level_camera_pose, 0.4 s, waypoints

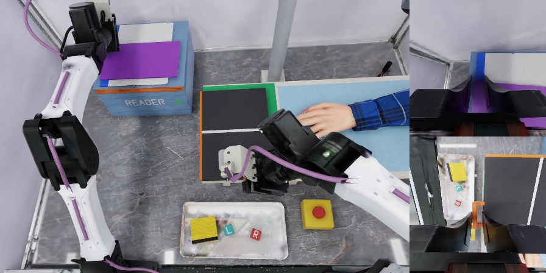R 53 670 203, -60 80 3, 0 -3 100, 23. L -350 652 659, -13 48 87, 99 15 6, 28. Camera 835, -9 89 44, 100 10 0
R513668301440580503500497600023 L412663415487548587599515506028

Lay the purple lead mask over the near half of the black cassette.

R515664299442581500499499600024 L412663415487546588599515507028
